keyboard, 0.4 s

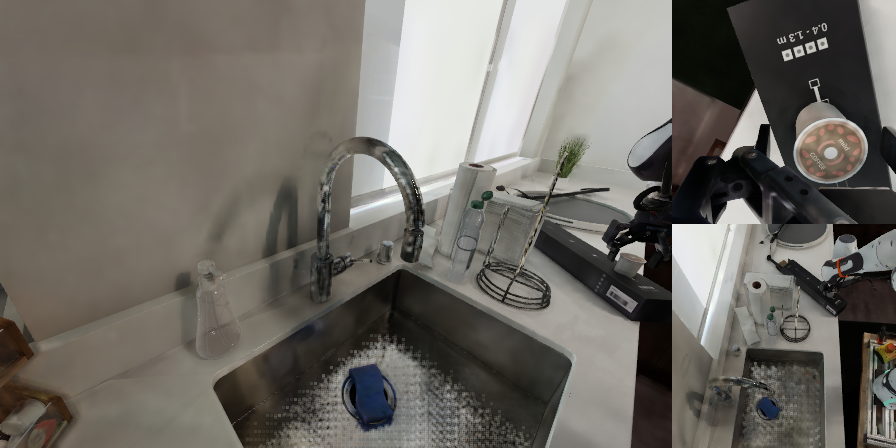R 747 338 568, 0 100 0, -94 0 34, 80. Camera 434, 2 42 91, 100 -5 0

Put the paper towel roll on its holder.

> r21 x1
